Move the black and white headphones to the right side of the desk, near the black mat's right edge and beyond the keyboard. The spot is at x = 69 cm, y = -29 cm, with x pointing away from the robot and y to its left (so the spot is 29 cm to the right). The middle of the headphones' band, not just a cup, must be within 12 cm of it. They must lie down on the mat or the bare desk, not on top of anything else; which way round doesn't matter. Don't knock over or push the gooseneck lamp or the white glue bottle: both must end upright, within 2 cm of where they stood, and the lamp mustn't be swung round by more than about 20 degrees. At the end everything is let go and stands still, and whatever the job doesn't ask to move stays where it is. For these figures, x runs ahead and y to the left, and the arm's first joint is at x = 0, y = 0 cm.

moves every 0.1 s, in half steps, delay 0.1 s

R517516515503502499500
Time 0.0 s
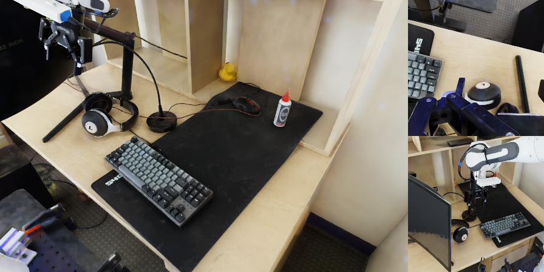C541 R405583412466593485414476546088e394485312

R535534530504504497500
R553550543507506495494
R564560551508506493494
R567560550508504493494
R569560551509504491491
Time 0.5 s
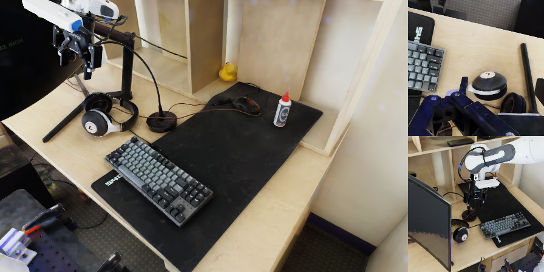C541 R410590417467594490416476548082e396486316

R568560553511504490491
R566558552512504488491
R565562549512504488489
R563566548512504488491
R560568546511502487492
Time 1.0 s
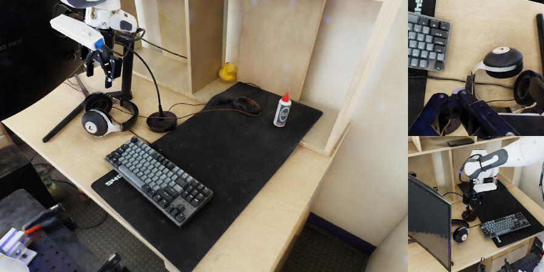C541 R421601427472596499418477552067e400489325

R554576544510502489492
R550580544510502489492
R545580541510502489492
R536578535510502489494
R528572529509502491495
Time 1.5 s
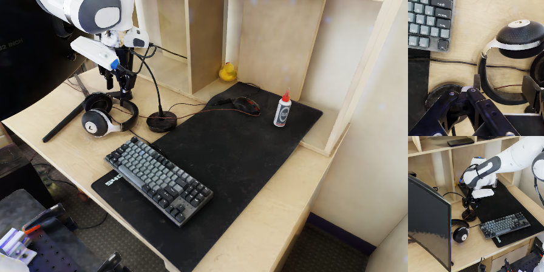C541 R429615434478597506419478554055e404493333

R520562523508500493495
R514552518507500495500
R505542513504498495500
R499532511
R494526508
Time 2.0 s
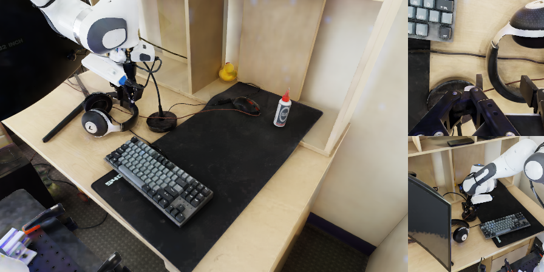C541 R433626438482598510420480556050e407497339

R494522508
R494520508
R494520508
R494520508
R494514508
